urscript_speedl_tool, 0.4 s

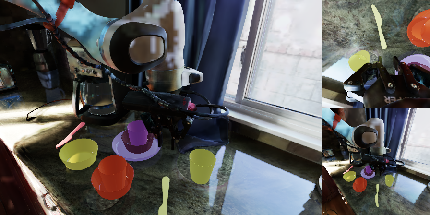R 21 339 431, 6 100 -1, -94 6 35, 35. Camera 481, 1 47 88, 100 -1 0

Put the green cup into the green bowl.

speedl(in_tool([-0.040, -0.049, 0.015, 0.08, 0.00, 0.00]), a=5)
rq_move(157)
